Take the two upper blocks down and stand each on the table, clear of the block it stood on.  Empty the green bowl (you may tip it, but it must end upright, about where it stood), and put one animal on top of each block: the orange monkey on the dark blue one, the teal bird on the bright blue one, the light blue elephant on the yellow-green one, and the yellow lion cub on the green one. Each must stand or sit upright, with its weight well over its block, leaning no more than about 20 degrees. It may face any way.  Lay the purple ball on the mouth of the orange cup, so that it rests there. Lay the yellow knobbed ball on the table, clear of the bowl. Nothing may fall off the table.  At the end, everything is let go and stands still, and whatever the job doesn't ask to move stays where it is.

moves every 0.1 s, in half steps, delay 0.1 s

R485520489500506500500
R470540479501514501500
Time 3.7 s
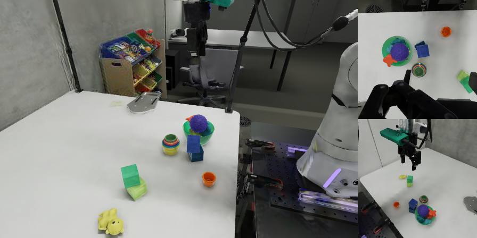C534 R519554410512599499469502405087e617459363

R453560470503520503500
R442572461501524504500
R441574459500526503500
R441574459500528503500
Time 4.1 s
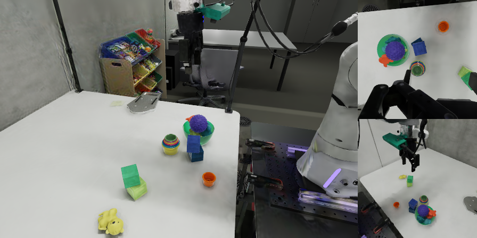C534 R512563405511599499461503408087e612460364

R441574462501528504500
R441572462501528504500
R442572461501528504500
R442572461501528504500
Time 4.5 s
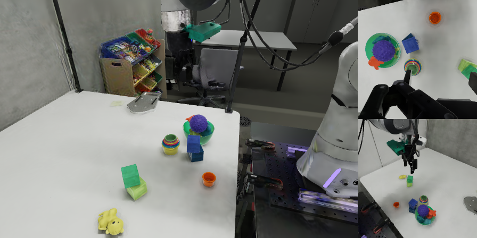C534 R504573400509600498450503413087e603461366

R442570461501528504500
R441570462500528503500
R438570462500528503500
R436568463500528503500
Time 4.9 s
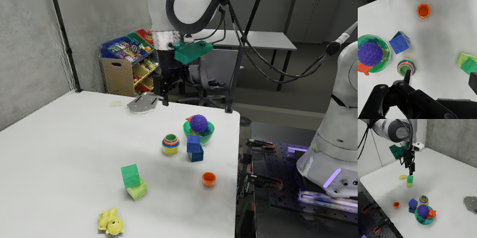C534 R496586393507600498439503421087e594463368

R432568465501528504500
R431570463501530504500
R431568463500528503500
R431570463500528503500
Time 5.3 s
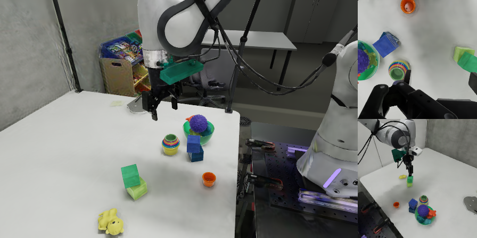C534 R489596388505600499429503429087e584467369

R429572464500528503500
R429570464500528503500
R429572464500528503500
R428572463501528504500
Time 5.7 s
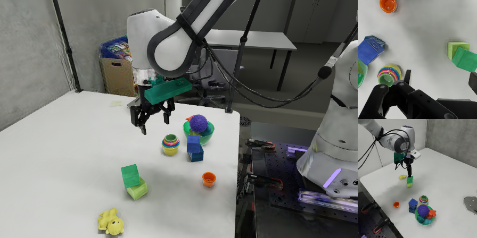C534 R480606382504600499421502439087e574472369

R429572464503528503500
R429574464503528503500
R429574467503528503500
R433570472503526503500
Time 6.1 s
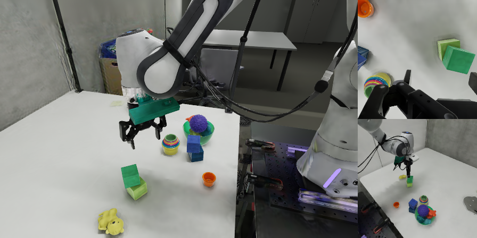C534 R473616376503600499415501448087e566478368

R447552484501520501500
R451544488501518501500
R457536491503518503500
R459532491503516503500
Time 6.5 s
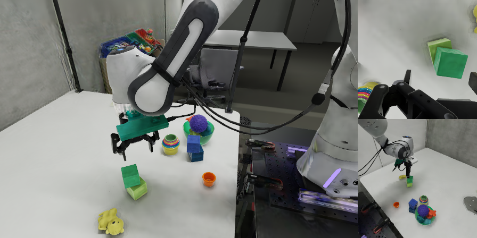C534 R468623373502600499411501455087e559484367

R464528490501514501500
R468526492501512501500
R472522493501512501500
R473520495501510501500
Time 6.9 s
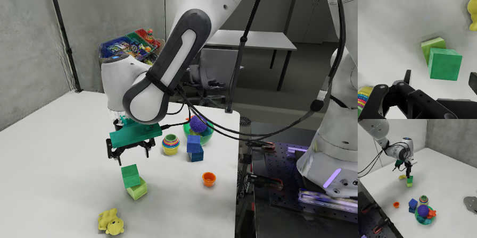C534 R464627371502600499409501459087e555487366

R476518495501510501500
R476516495501510501500
R478516496500510503500
R482512498500508503500
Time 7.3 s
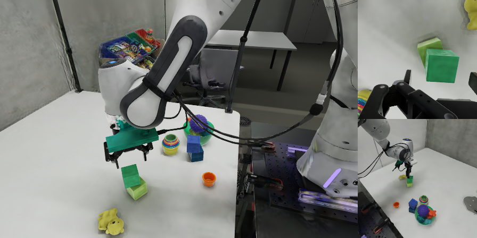C534 R463629370501600500408501462087e553489365

R484508501501506501500
R487504501
R487502501
R490502501
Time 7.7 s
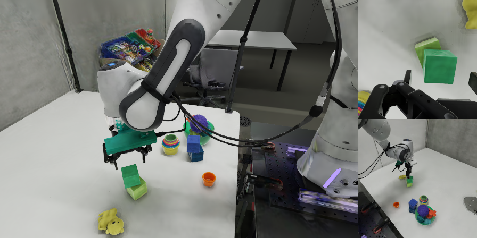C534 R462630370501600500407501462087e553490365

R490502501
R493502501
R494502500
hold
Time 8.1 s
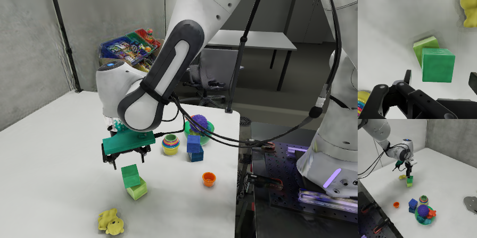C534 R461630370500600501407501464087e552491364

hold
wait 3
R501516501
R501534504
R500552506
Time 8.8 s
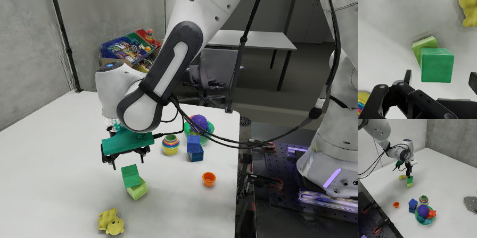C534 R461631370501600500407501464087e551492364

R497562506
R493568504
R491568502
R490548501
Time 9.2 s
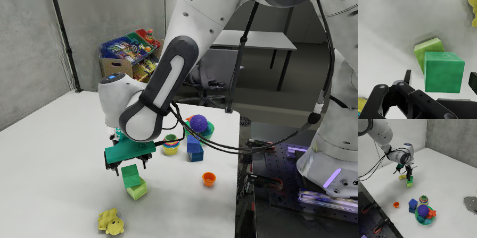C534 R462641371502600501406502465087e548497364

R490526501
R490508501
R492498500
R493496501
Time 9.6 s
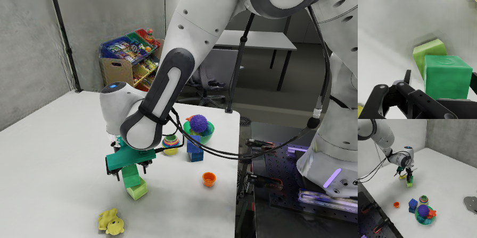C534 R461644371502600501406502465087e546500364

R496498501
hold
R500500500499498501460
R500502500499498501460
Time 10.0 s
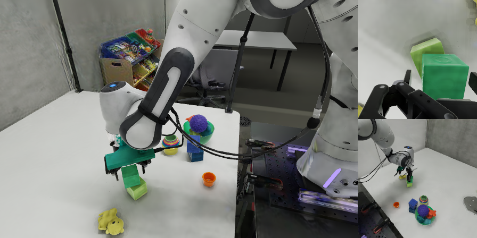C534 R460644371501600501406501465080e546500364

R503502500499496501460
R503502500497496500460
R504502499497498500460
R504502499499498499460
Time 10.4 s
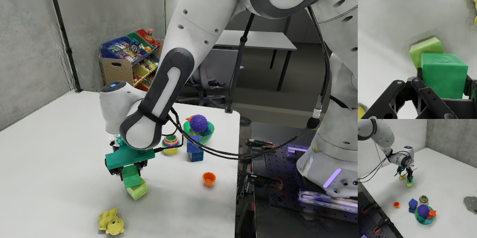C534 R460644371500600500407500464048e546500365

R503490497499498499460
R500480497499498499460
R500454497499500499460
R500432497
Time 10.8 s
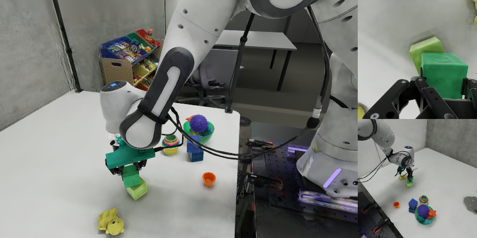C534 R459643371500600500407500463048e547499365

R503434497
R509446498
R513464496
R519480497
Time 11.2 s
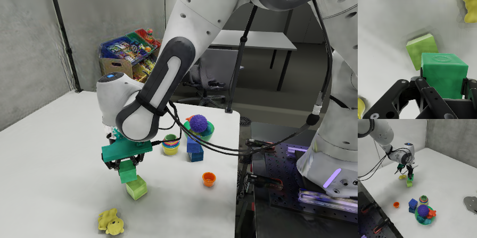C534 R458637371499600500407499464048e548496365

R519486497
R513486496
R509486498
R504490499
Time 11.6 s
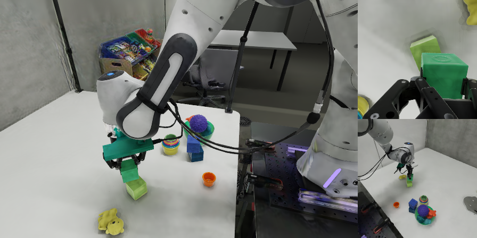C534 R460636371501600500407501464048e549495365

R501494499
hold
hold
R497504500
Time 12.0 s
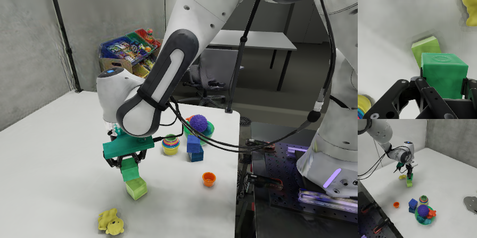C534 R460635371501600500407501464048e550494365

R497504500
R496504501
R497504500
R497504500
R497504500
R497504500
R513510485501492501490
R530516470501484501490
R550524454500474503490
R562526446501468504490
R564518449504468504490
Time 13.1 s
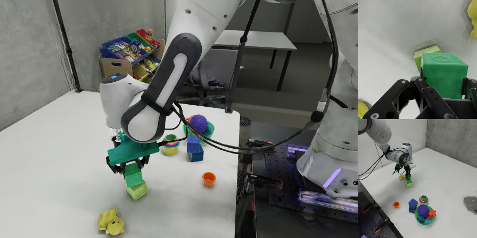C534 R465639364502600498410501456048e550494364

R567514449504466504490
R569510448504464504490
R566506453503466506490
R567508452503466506490
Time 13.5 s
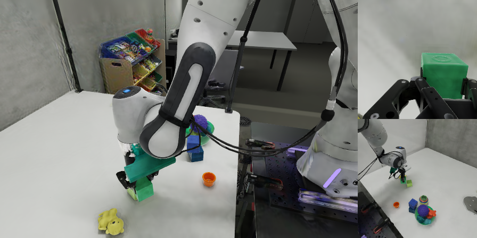C534 R475644355502600498418500443048e551492361

R569508451503464506490
R566508453504466504490
R561514454503468506490
R554518461503470506490
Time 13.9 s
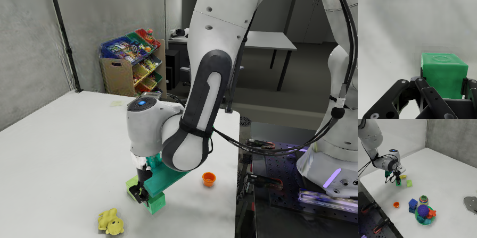C534 R486648346501600498429500430048e552491359

R545518467503474506490
R534514477503480506490
R518518487503486506490
R506522495503490506490
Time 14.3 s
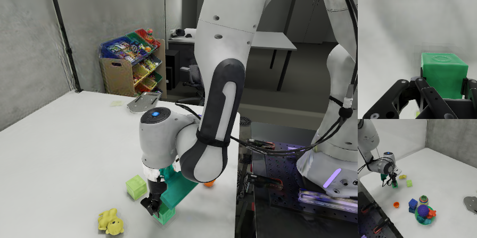C534 R492650342501600498434499425048e552491357

R499526501503492506490
R494528505504492504490
R493530507504492504490
R491528505504494504490
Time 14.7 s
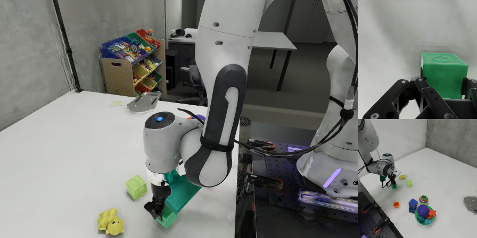C534 R493654342501600498435499424048e551493356

R487528504503494506490
R484526504503494506490
R483522505504494504490
R481516506504494504490
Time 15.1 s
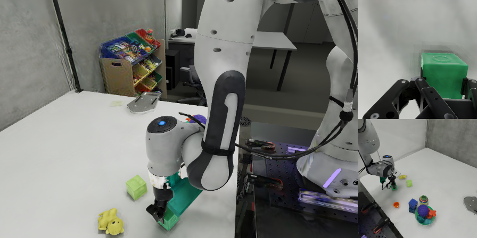C534 R494656341501600498435499424048e550494356

R480510505504494504490
R480508505503494506490
R483508505504494504490
R483508505504494504490
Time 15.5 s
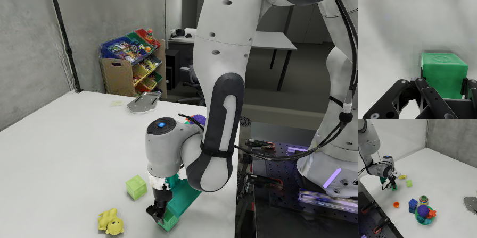C534 R493656342501600498436499423048e549495355

R487508504504496504490
R490506501
R496504501
R497502500
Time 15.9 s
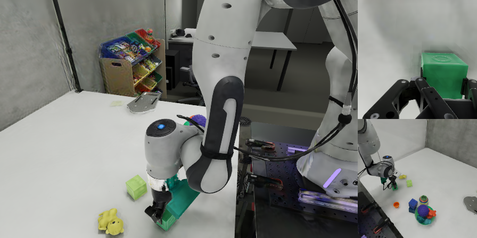C534 R492657342500600500438499422048e549496354

R496502501
R496502501
R496502501
R496502501
R496502501
R496502501
R496502501
R496502501
R497502500499502501539
R497500500499502501539
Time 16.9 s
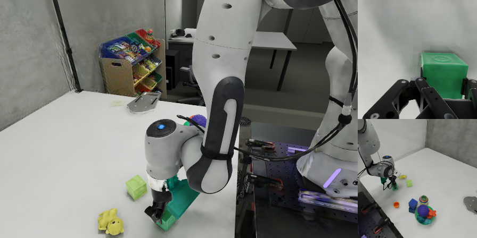C534 R492657342499600500438499422048e549496354

R499500501500502500539
R503500500499502499532
R507482499500500497524
R507466499500500497515
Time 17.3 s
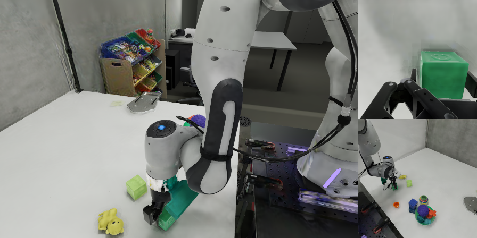C534 R491658342498600500438498422084e549496354

R512430508500506497506
R518398519500512497500
R536372548499526496500
R553358573499538493500
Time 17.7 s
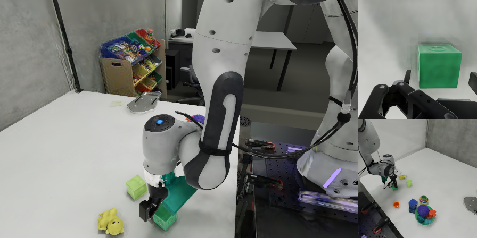C534 R488650345496600500434497425087e552491356

R567376585499542493500
R573398585499540493500
R575420578497538494500
R573442577496538493500
